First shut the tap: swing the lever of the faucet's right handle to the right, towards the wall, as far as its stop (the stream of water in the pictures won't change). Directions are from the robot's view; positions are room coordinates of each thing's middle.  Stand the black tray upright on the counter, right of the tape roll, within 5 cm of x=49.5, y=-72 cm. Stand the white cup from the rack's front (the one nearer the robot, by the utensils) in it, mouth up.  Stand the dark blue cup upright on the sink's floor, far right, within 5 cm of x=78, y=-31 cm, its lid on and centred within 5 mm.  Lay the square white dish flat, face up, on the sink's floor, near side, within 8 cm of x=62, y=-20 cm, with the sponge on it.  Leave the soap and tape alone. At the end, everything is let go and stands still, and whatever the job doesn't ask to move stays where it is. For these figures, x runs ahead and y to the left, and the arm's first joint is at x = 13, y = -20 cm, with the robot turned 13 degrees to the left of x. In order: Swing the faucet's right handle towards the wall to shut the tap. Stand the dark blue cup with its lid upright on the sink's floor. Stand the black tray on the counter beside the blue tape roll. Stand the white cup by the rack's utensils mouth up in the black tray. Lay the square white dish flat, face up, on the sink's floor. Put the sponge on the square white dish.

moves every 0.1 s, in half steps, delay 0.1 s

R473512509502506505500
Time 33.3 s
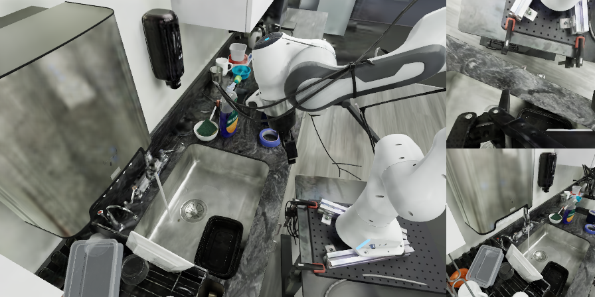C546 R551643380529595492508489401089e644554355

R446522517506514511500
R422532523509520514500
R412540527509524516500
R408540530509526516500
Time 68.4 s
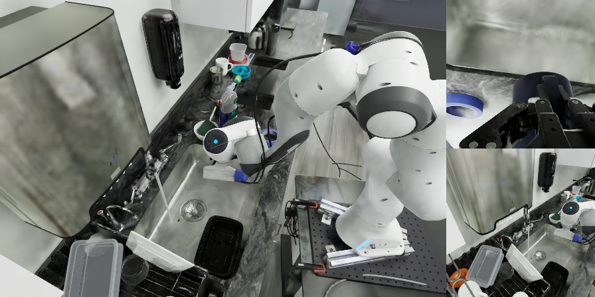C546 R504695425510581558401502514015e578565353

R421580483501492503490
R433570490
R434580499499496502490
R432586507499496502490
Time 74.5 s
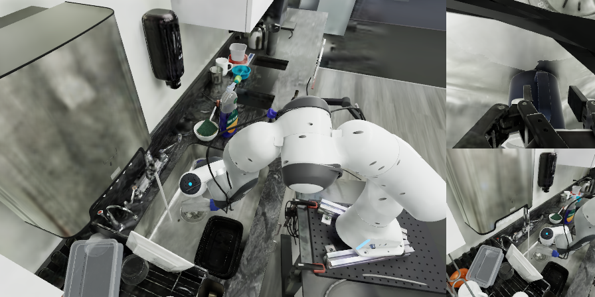C546 R476732415500583555400504493045e551595350

R542396362469466481500
R544400363465464480500
R546408370462462481500
R544412380462460483500
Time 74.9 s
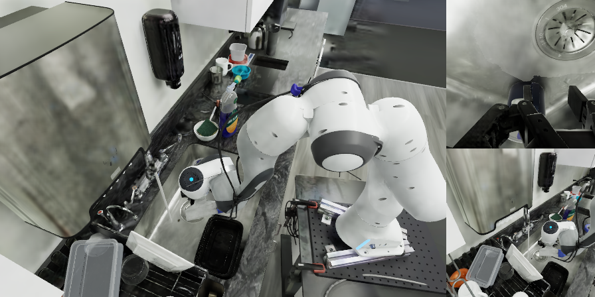C546 R480718393500591542404512474045e562579351

R543424399463460485500
R541434413467462487500
R531454444475472492500
R530466452475470492500
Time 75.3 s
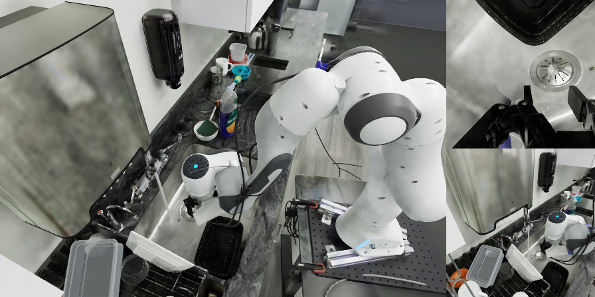C546 R486708378501597526413513453045e573568355

R529472454473468493500
R530480458468462494500
R531482465465460495500
R531492482464460499500
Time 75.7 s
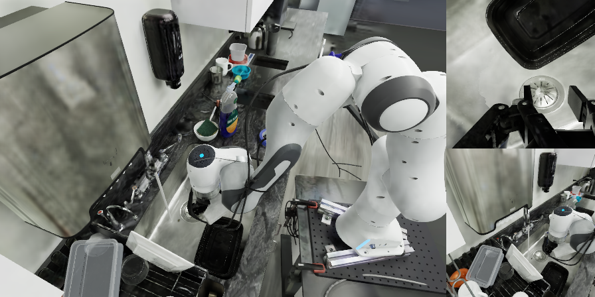C546 R490706369502599511424508436045e579564358

R532500496465460501500
R532514513466460504500
R530524523465460507500
R526538538466460510500
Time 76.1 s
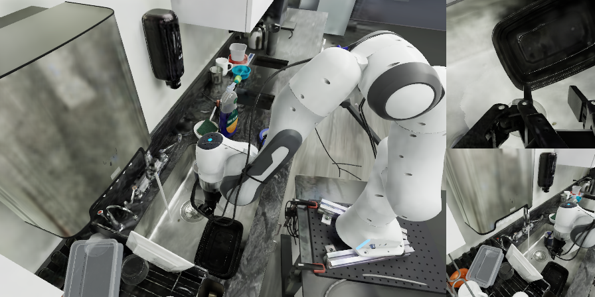C546 R497707368504600492440496420045e582563364

R523550550464462514500
R518562563466466514500
R512570567468470515500
R503568562475476514500
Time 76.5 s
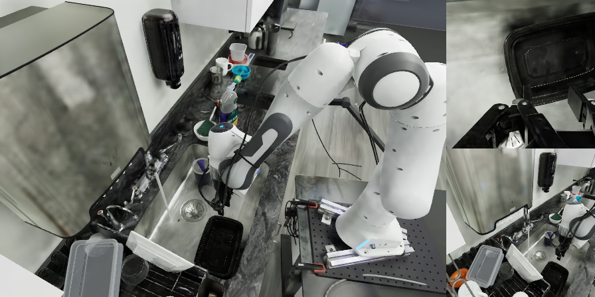C546 R504713374503597475459478411045e582565372

R494560553478482511500
R484550545483488510500
R475542540486492509500
R475536535486494507500
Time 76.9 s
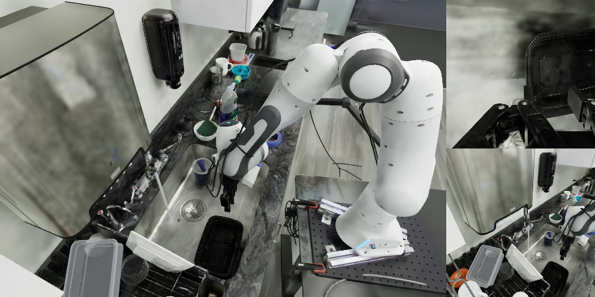C546 R508720380502594467470469410045e580569380

R476530533489496506500
R477526530489498506500
R478524528491500505500
R478522528491502505500
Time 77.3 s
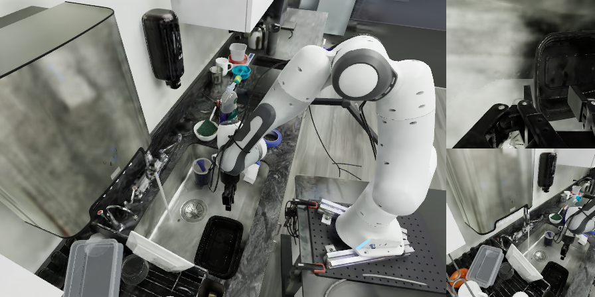C546 R508723383502593463475465410045e579571385

R478522528491502505500
R478522528492502503500
R477518525494504504500
R477514521495504502500
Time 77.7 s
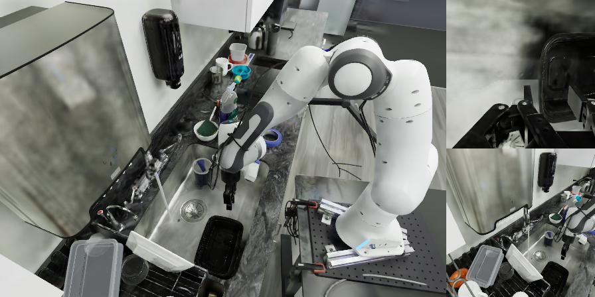C546 R509725385502592461477462410045e578573387

R475512518497506503500
R476510516497506503500
R476510516497506501500
R476510516497508501500
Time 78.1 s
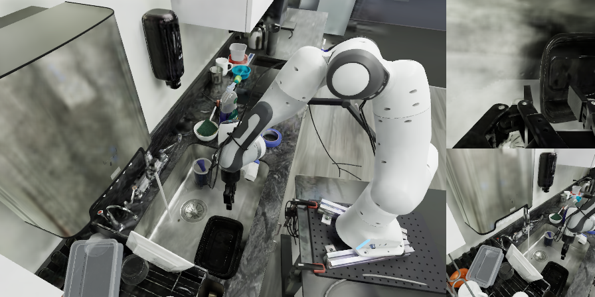C546 R508725385502592460478462410045e578574388

R481510516497506501500
R487508512
R491506505
hold
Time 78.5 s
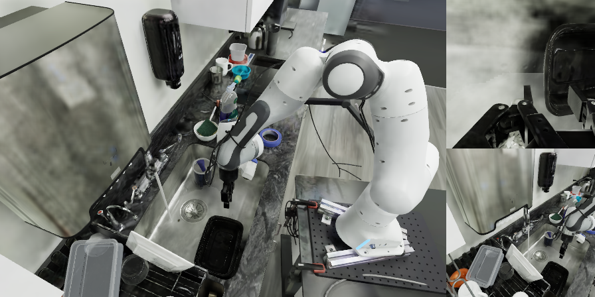C546 R506727387500591459476460411045e577575390

R500498496
R501496496
R503496497
R504496500
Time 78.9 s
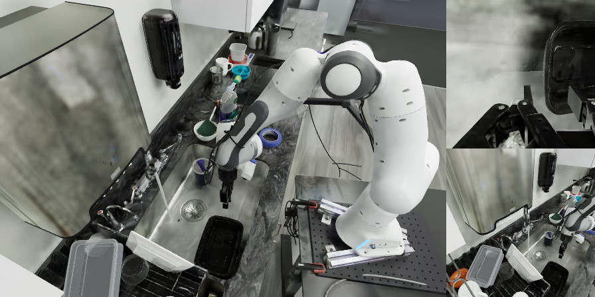C546 R505727387500591459476460412045e577576391

R506496502
R506496502
R506496502
R506496502
R506496502
R506496500
R506496500
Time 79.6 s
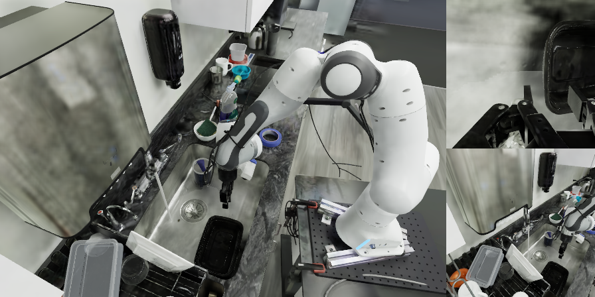C546 R505727387500591459475460412045e577576390

R506498500
R504500500
hold
hold
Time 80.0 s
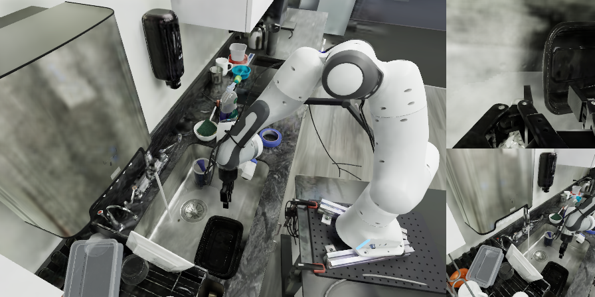C546 R505726387500591459475460412045e577575390

hold
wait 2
R499520487
R497538469
R496558457
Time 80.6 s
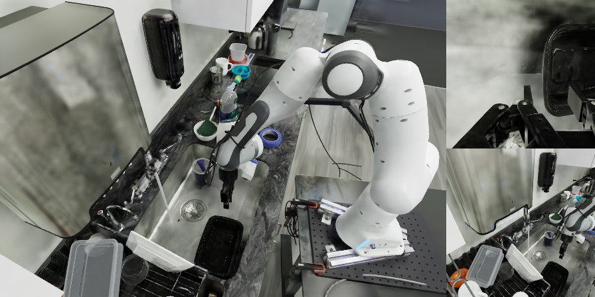C546 R506727385501591459476460411045e576576390

R493572454
R490574460
R490560472
R487552480
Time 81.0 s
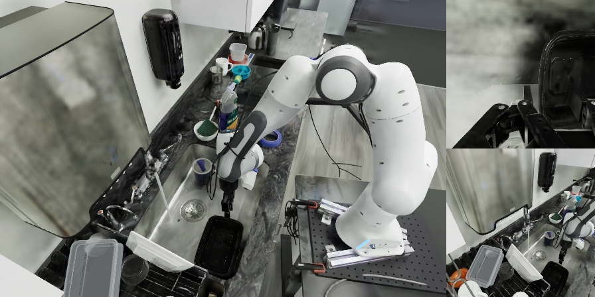C546 R507735379502592460477462411045e573579390

R484544485
R482540486
R482538486
R479532487
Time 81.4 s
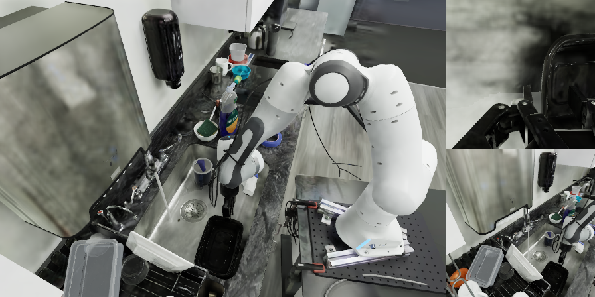C546 R508739377502592460476462411045e570582391

R478532489
R478532491
R477532488
R477532488
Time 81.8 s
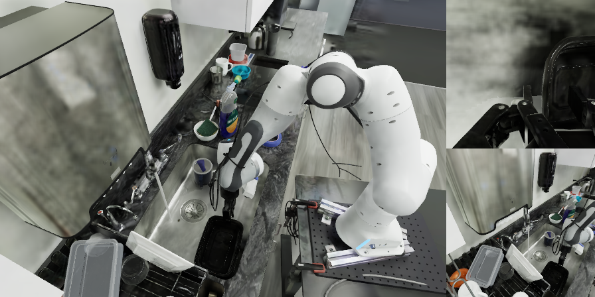C546 R508741376502592460476462411045e569583391

R478528491
R477524493
R478520496
R477516497
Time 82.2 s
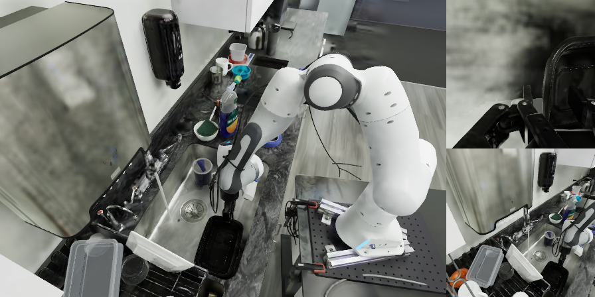C546 R508743375502592460476462411045e568585391

R478516496498504506460
R480516496499502504460
R483514495499502504460
R487512495499500504468
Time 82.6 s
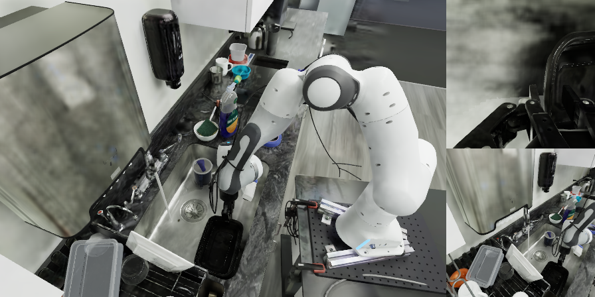C546 R506744376501592460475462411023e568586392

R491506496499500504478
R496502499499498502487
R500500500499498502487
R502500501499498502488
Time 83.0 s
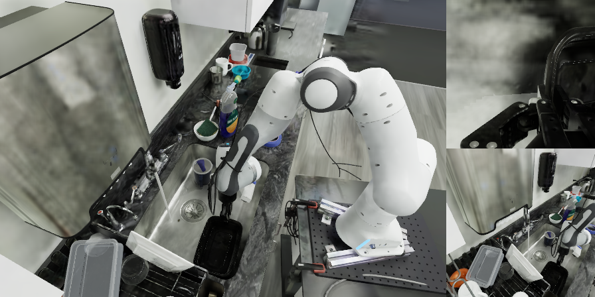C546 R505744375500592460476461411013e567587392

hold
hold
hold
hold
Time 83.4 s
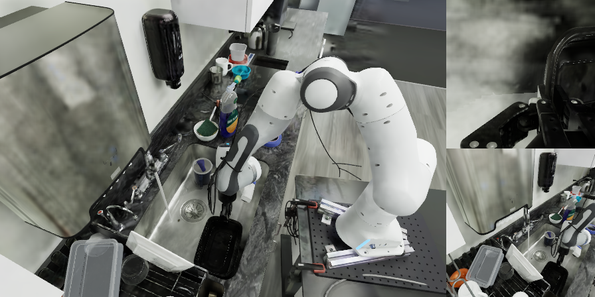C546 R505744375500592460477461411013e567587392

hold
hold
hold
hold
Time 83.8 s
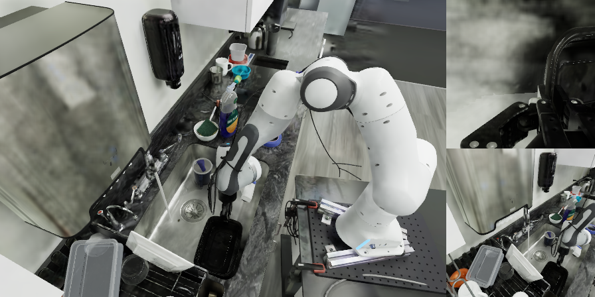C546 R505744375500591459476460411013e568586392

hold
R496464516501502498490
R490426530503504499490
R482386555504508500490
R479352574503510497490
R490372558501510496490
R494368564502512494490
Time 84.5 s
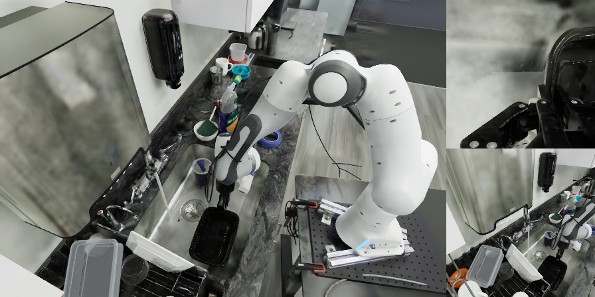C546 R500732384496592461475461411013e573580391

R499368568503514493490
R499362579503516493490
R498350592502518494490
R502344598502520494490
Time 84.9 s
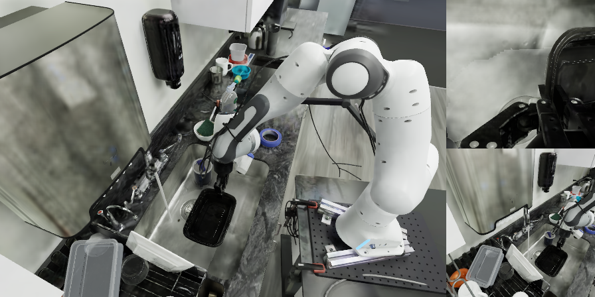C546 R498716396493593463469463413013e580572387

R508344598500520494490
R518346595498520495490
R525348594496522494490
R536352592491522494490
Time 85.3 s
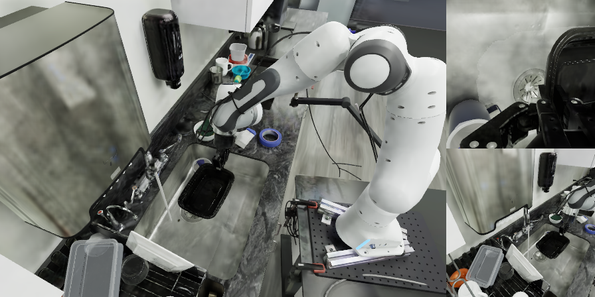C546 R498696412489593464461463416013e589565384

R543354591490522494490
R554356586486522497490
R560356582484524498490
R569360579482524497490
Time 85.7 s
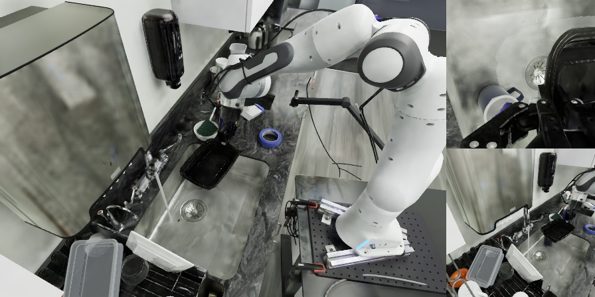C546 R505678428485591462453459422013e596562383

R574362579479524498490
R578366579479522498490
R578368579478524500490
R579372581478524500490
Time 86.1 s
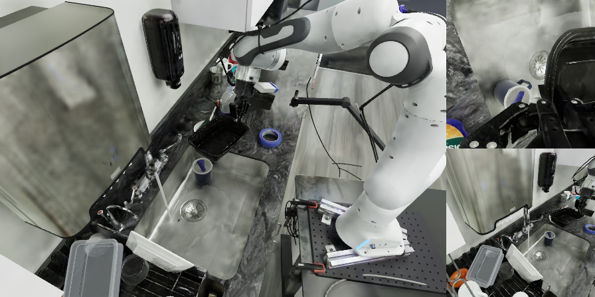C546 R517661442480588456445453431013e602560384

R579376583480524501490
R576382591483526500490
R569386597486526499490
R552402592488526497490
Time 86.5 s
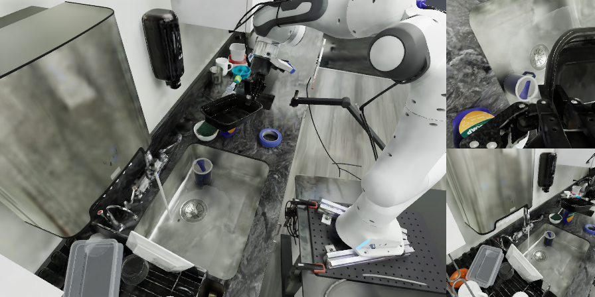C546 R529647457472584454438447442013e606560387

R536418588491524496490
R524432581493522497490
R513450559493516495490
R510454560495516496490
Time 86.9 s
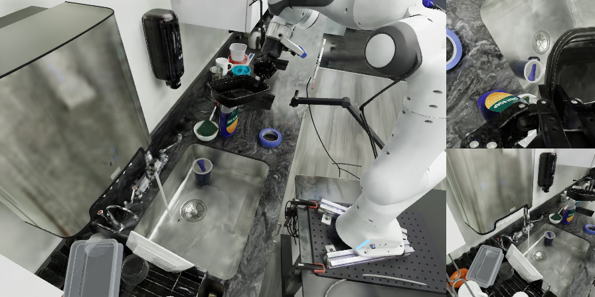C546 R536638471466583457432446450013e607562391

R510454566496518494490
R515452577498520495490
R513456564498516495490
R514462568498516495490
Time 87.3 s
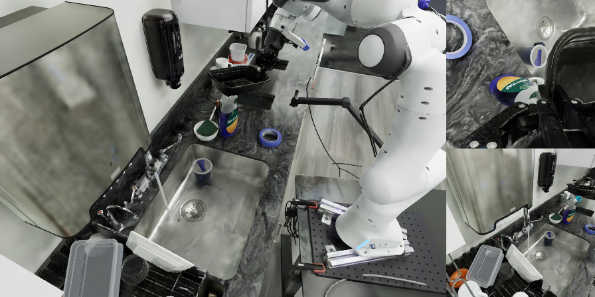C546 R538635482463585462428448454013e607565396

R512466572500518496490
R514468583501520496490
R512472567500518496490
R516480569500518496490
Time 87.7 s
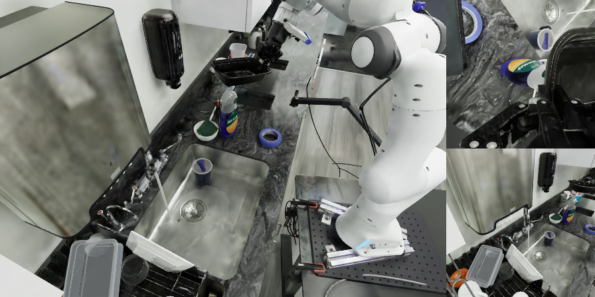C546 R541633494460586467424449459013e606568402

R519488572500518496490
R524492581501520496490
R518492568501516496490
R525502566501516496490
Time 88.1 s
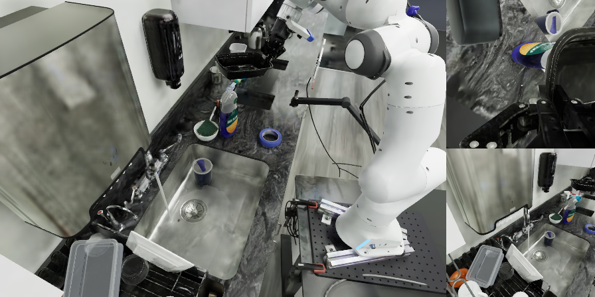C546 R545634505458586472421450464013e606573407

R530510566501516496490
R537516569501518498490
R530510555499514497490
R536516549499514497490
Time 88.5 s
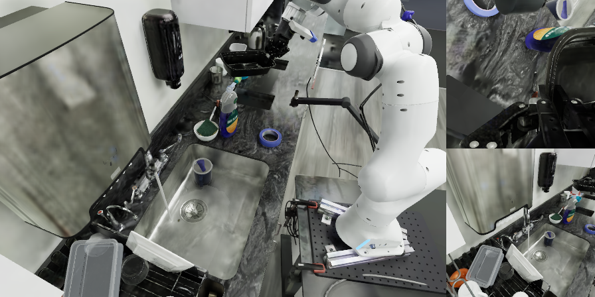C546 R552639514457587476419451468013e607577412

R540522546499512497490
R549530545499512497490
R540520535499508497490
R545526529501506498490
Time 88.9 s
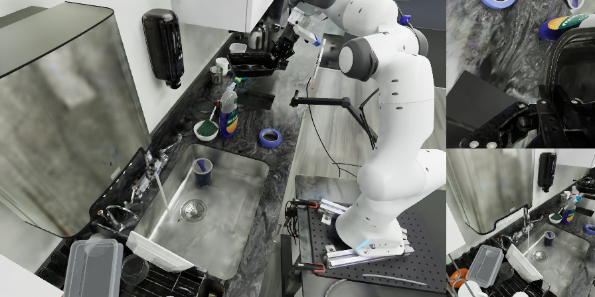C546 R559646521456587479417451473013e609581416

R547530523501504496490
R554536522501504496490
R544528513
R550534505499504497490
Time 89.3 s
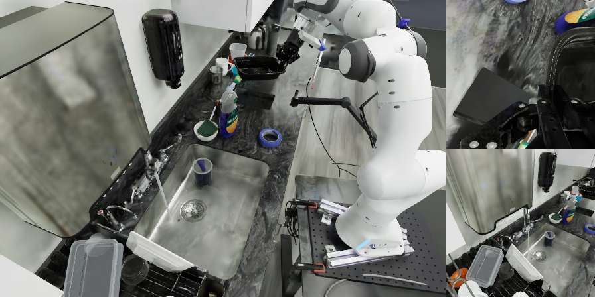C546 R568653525456588481416453475013e611583418

R553536497
R561542494500502496490
R549532490
R551534486498502495490
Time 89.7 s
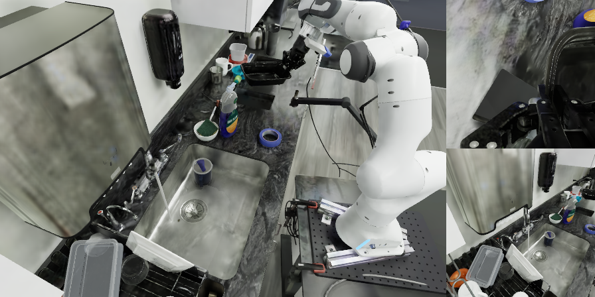C546 R577661526457588481415454476013e613584419

R552538482
R558544480499500493490
R549536481
R549540479499498493490
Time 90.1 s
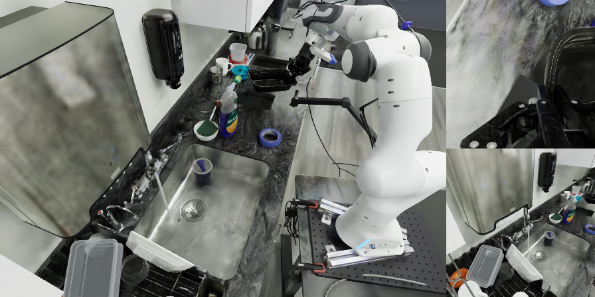C546 R585670525458589481414455477013e615584420

R550544477499498493490
R557550475499498493490
R548540476499498493490
R546546475499498493490
